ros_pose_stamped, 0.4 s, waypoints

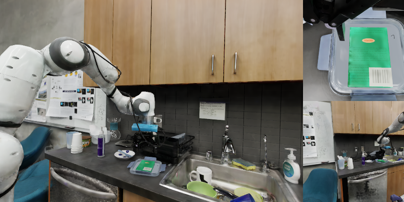R 592 -172 99, 1 0 -100, 22 -98 0, 88. Camera -170 -539 400, 91 41 -1, 41 -91 2
pose: {position: {x: 0.5920, y: -0.1720, z: 0.0989}, orientation: {x: -0.994, y: -0.108, z: -0.006, w: 0.001}}
gripper: {position: 0.0882}

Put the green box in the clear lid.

pose: {position: {x: 0.5699, y: -0.1733, z: 0.1360}, orientation: {x: -0.994, y: -0.108, z: 0.000, w: 0.003}}
gripper: {position: 0.0886}
